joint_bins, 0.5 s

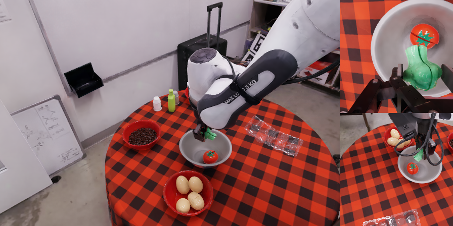R joints 16 42 -14 -104 -6 148 -2, 661 14 142, 8 -19 -98, -23 95 -21, 53. Camera 292 494 718, 59 -51 -62, -68 -73 -5

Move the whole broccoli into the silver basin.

119 158 134 147 118 144 100 40
